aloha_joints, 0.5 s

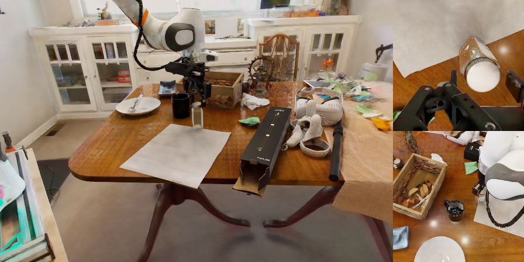R joints 13 40 -7 -95 7 138 -4, 686 76 107, 2 -1 -100, -11 99 -1, 64. Camera 135 -682 470, 51 72 -46, 80 -60 -4
[0.219, 0.700, -0.119, -1.662, 0.118, 2.406, -0.071, 0.74]

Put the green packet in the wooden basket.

[0.021, 0.796, -0.033, -1.431, 0.146, 2.428, -0.475, 0.27]
